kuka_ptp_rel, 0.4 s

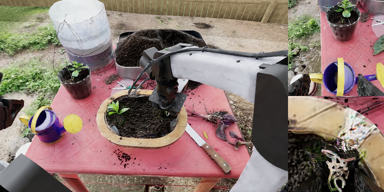R joints 34 99 76 -61 13 61, 300 -74 103, 21 -13 -97, -48 -88 1, 39. L joints 64 53 54 -57 51 58, 209 355 240, 84 -4 -53, -12 -98 -12, 54. Camera -75 -5 574, 68 2 -73, 3 -100 -1

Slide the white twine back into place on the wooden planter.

R: PTP_REL {A1 0.01, A2 -0.22, A3 -0.30, A4 0.35, A5 0.00, A6 0.00}
R: GRIP(27.8)
L: GRIP(54.6)
